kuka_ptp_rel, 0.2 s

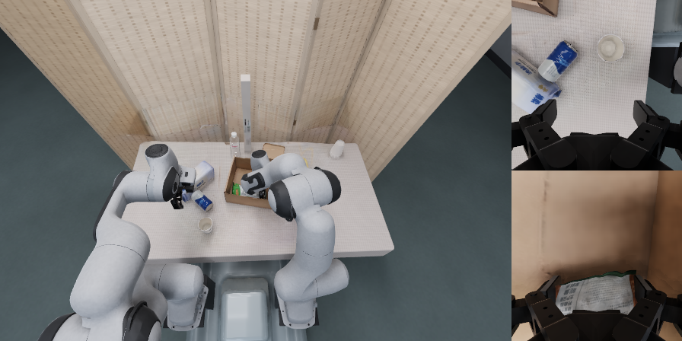R joints 10 25 6 -127 -9 142 74, 484 -111 27, -15 -10 -98, -99 10 14, 79. L joints 0 -41 0 -153 1 112 44, 330 251 310, 0 2 -100, -100 -1 0, 85. Camera -103 -47 1197, 54 -2 -84, -1 -100 1

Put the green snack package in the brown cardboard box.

R: PTP_REL {A1 -0.02, A2 0.39, A3 0.00, A4 0.22, A5 0.24, A6 -0.07, A7 0.03}
R: GRIP(79.0)
